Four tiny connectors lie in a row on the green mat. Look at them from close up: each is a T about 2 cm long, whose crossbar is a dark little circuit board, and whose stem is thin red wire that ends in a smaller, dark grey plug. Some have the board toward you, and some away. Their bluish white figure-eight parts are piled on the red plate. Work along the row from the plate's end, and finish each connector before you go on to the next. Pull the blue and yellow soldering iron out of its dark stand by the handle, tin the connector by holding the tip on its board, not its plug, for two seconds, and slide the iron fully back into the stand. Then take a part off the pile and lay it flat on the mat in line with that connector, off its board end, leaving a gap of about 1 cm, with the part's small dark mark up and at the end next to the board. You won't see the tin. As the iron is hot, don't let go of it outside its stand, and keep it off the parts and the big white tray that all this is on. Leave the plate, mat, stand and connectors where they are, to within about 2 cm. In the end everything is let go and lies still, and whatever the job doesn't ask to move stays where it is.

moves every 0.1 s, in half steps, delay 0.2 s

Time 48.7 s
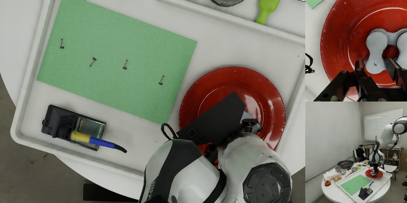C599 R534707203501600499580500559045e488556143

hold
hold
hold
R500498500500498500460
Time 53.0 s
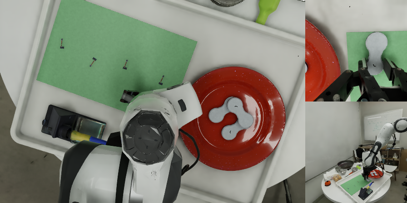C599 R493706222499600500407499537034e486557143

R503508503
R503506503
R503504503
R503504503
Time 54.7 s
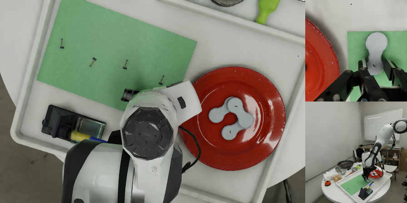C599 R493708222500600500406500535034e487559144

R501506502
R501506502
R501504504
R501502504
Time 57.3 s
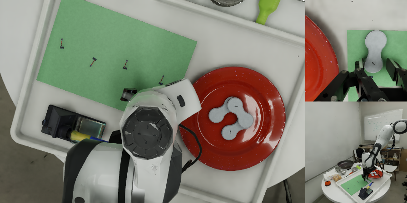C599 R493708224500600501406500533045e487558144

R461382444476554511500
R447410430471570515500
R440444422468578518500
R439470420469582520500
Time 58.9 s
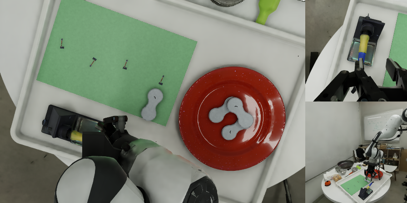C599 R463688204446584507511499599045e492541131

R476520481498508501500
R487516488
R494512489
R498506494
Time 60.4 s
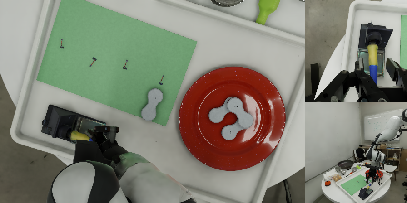C599 R456692200444582512521500598045e492542132

R490516502500502500517
R484524504500502500514
R482528504500500500505
R483528506
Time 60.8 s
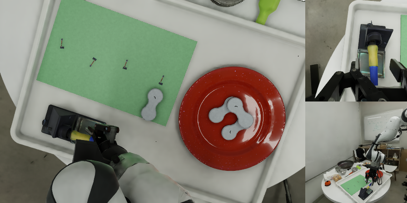C599 R456693200444582512522500598059e492543133

R485526505
R491518505
R491514505
R491514505
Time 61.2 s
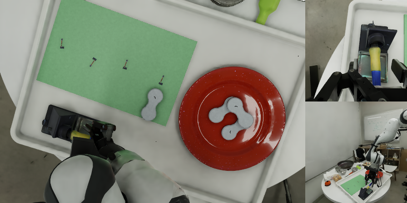C599 R453697200444582512522501598062e492545135

R491512505
R491510503
R492508503
R494506502
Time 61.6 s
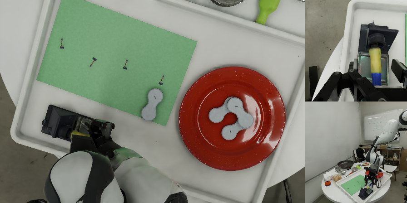C599 R452699201444582512522501597062e492547136

R494504502
R496504501
R496504501
R496504501
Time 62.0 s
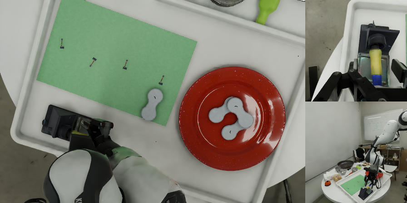C599 R452700201444582512522501597062e491548137

R496502501
hold
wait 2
R504500501
R504500501
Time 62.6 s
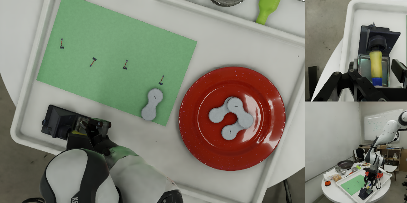C599 R451700201444582512522500598062e491548137

R504500501
hold
hold
hold
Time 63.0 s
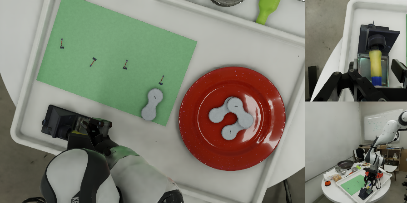C599 R451700201444582513522500598062e491548137

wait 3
R504498499501502502460
R506498498501502502460
R508498497501500502460
R509498497501500502460
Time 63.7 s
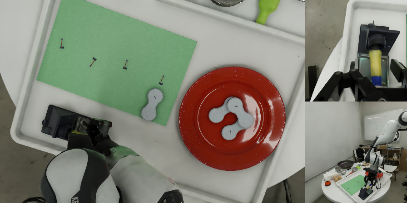C599 R451700202445582513522500597054e490548137

R507498495501498502461
R505496496501498502470
R502496495501498502479
R502496495501498502482
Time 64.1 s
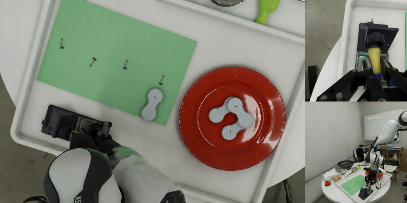C599 R452700202445582513523500597020e491548137

R502496495501498502482
R502496495501498502482
R502496495
R501496496
R501496496
R501496496
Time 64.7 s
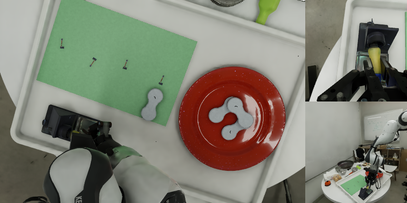C599 R453700202445582513523500597018e491548137

R499496496
R499496496
R499496496
R497496499
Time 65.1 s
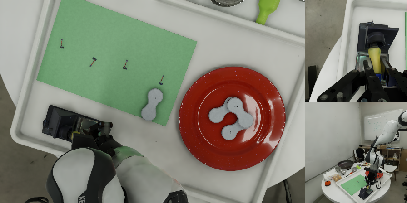C599 R453700201444582513522500597018e491548137

R497496499
R497496499
R497496499
hold
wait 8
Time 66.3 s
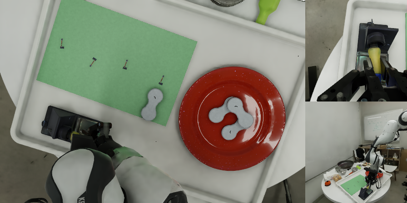C599 R452700201444582513522500597018e491548137

hold
R502502499
R502500499499500496490
R504500499498500494490
R504498501497502492490
R503498501497502491490
R502498499497502491490
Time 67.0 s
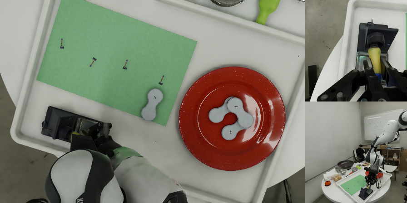C599 R453699201444582512522500598018e491548137

R500498500496502489490
R500498500498502488490
R502498499498502490490
R502498499498502490490
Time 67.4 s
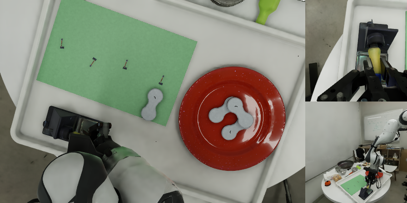C599 R453699201447584512522500598018e490547136

R504500501497502492490
R506500500498502494490
R505500502
R504500501
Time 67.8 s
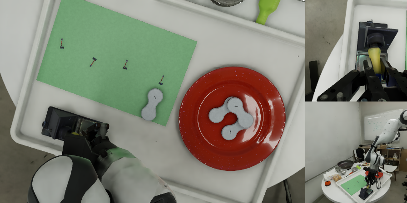C599 R453699201450586511522500597018e489546136

hold
hold
hold
hold
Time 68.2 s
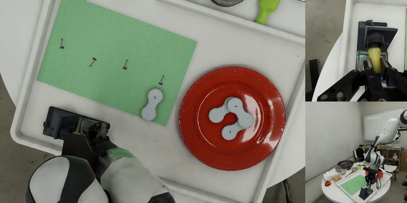C599 R453699201451586511523500597018e487546136

hold
R502502499
hold
R504502499
R506502498
R506502498
R506502498
R505502496
R505502496
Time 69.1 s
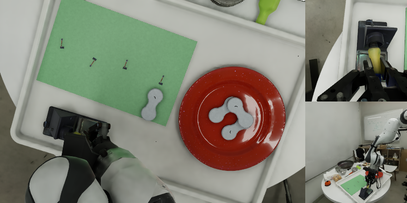C599 R454698201451587511523500597018e487545136

R505504496
R507502495500500500490
R509502495
R516500492499502498490
R521498493
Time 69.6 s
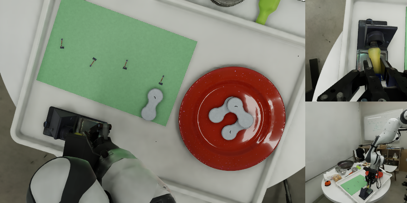C599 R454698201452587511523500597018e487545135

R524496491499504498490
R526494491
R526494491
R526494489499504498490
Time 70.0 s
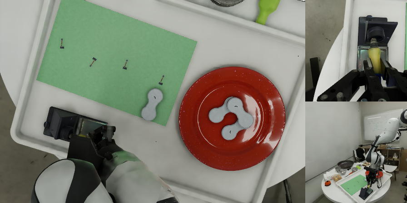C599 R457698200453587511524501597018e488544135

R526492489
R526492489499504498490
R534488488499504498490
R542486487499506496490
